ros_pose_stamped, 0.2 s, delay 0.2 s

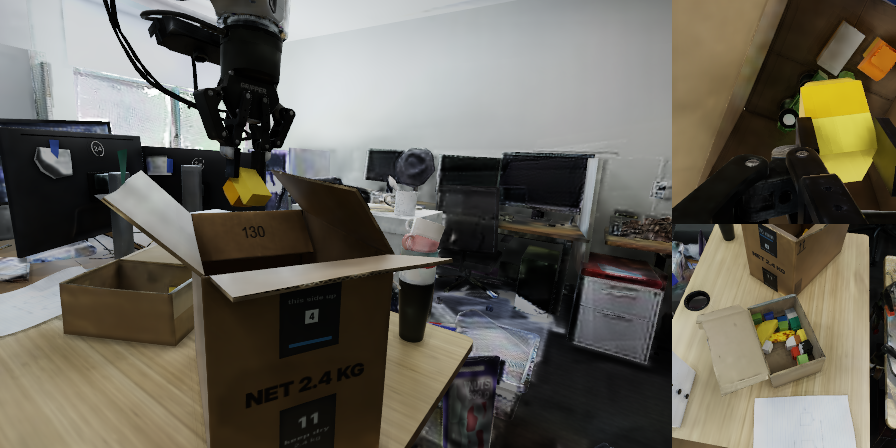R 444 -224 352, -8 0 -100, 99 -13 -8, 33. Camera 136 -593 382, 80 57 -20, 59 -81 5
pose: {position: {x: 0.4444, y: -0.2239, z: 0.3523}, orientation: {x: -0.751, y: -0.659, z: 0.030, w: 0.026}}
gripper: {position: 0.0330}

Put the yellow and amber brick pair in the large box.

pose: {position: {x: 0.4405, y: -0.2434, z: 0.3545}, orientation: {x: -0.798, y: -0.603, z: 0.010, w: 0.013}}
gripper: {position: 0.0000}
